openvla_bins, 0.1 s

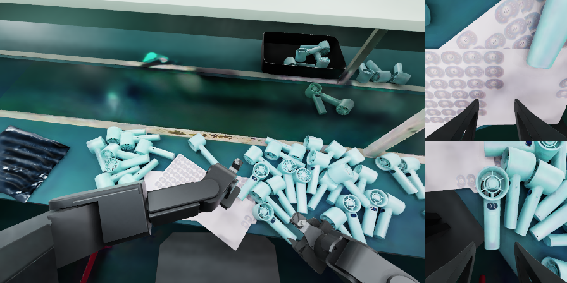R 231 252 518, -25 12 96, 68 -69 26, 47. L 22 179 615, 0 51 86, 81 50 -30, 44. Base. Camera 674, 0 -50 -87

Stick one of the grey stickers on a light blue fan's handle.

128 128 128 128 128 128 122 127 127 129 128 127 128 111 128 128 128
